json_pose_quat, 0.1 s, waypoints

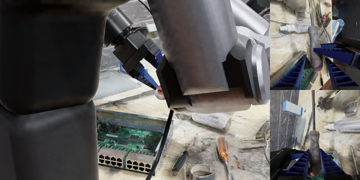R 363 86 132, 19 72 -66, 22 -69 -69, 31. L 330 97 134, 39 -65 -65, -3 -72 69, 58. Camera -301 -571 544, 57 70 -42, 78 -63 0
{"right": {"position": [0.363, 0.086, 0.132], "rotation": [0.388, -0.910, -0.065, -0.133], "gripper": 0.031}, "left": {"position": [0.330, 0.097, 0.134], "rotation": [0.370, 0.907, 0.061, 0.190], "gripper": 0.058}}

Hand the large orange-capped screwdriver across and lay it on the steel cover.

{"right": {"position": [0.363, 0.086, 0.131], "rotation": [0.390, -0.909, -0.064, -0.132], "gripper": 0.000}, "left": {"position": [0.335, 0.088, 0.125], "rotation": [0.369, 0.908, 0.061, 0.189], "gripper": 0.000}}
